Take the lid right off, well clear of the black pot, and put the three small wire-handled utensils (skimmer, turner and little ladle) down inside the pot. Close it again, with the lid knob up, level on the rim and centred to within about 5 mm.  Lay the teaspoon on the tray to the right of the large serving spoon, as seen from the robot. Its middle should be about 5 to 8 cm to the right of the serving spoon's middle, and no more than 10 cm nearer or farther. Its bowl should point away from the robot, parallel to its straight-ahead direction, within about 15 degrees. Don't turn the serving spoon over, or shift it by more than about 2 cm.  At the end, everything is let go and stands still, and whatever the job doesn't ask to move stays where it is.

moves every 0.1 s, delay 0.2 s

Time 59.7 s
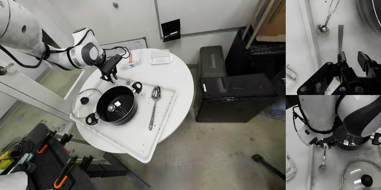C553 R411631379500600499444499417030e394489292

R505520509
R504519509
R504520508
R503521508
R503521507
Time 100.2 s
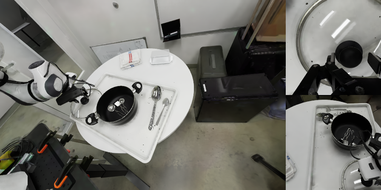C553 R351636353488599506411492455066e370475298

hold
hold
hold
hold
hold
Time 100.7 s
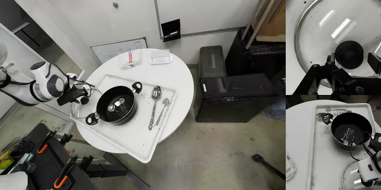C553 R351637353488599507411492455066e370477299

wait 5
R500499499499500500460
R500499499500500500460
R500499499499500500460
R500499499499500500460
R500499499499500500460
R500499499499500500460
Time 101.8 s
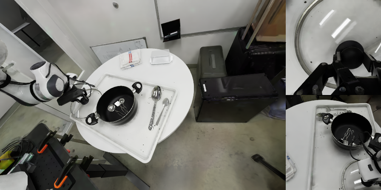C553 R351637353488599507411492455045e370477299

R500499499499500500460
hold
hold
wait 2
R502485498
R503471498
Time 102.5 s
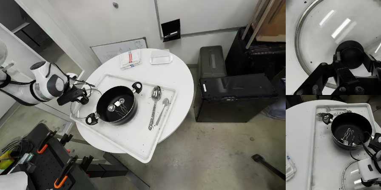C553 R351637353488599506411492455045e371476298

R503448499499500497490
R502428500499500494490
R502413499499500492490
R501428497500500493490
R501427495499501493490
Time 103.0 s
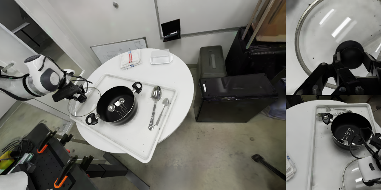C553 R351625354491600502411493455045e370467292

R517436489499501494490
R532439486499502495490
R545455486501501496490
R551470485
R550483485
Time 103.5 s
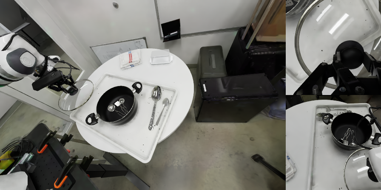C553 R358603351499600498410499456045e367452279

R533490490
R531492493502499502490
R532492496503499502490
R537491497503499501490
R530490499504499501490
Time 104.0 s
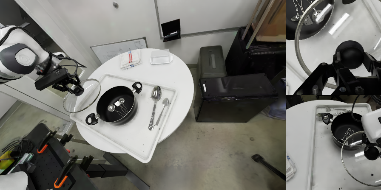C553 R375601344500600497410499457045e370448272

R533490498504499500490
R536490498504498500490
R541491497504498500490
R534491499504499500490
R537491499504499500490
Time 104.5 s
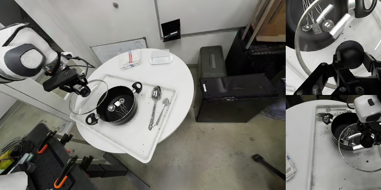C553 R388601340499600497410498456045e375448269

R540491500504499500490
R545491500504499500490
R538491502504499500490
R538492503503499499490
R535493504503499500490
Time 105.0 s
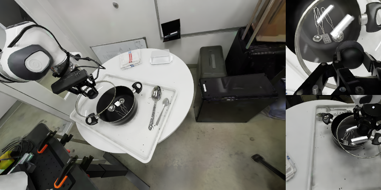C553 R401601334499600498410498456045e379448265

R534493505503499500490
R532494506503499500490
R528496507503499500490
R520497509503499500490
R516498510503499500490
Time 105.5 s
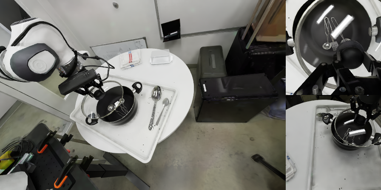C553 R412600331500600497410499456045e381448263

R514498511503499500490
R515499511503499501490
R516499511503499501490
R517499510503499501490
R517499511503499500490
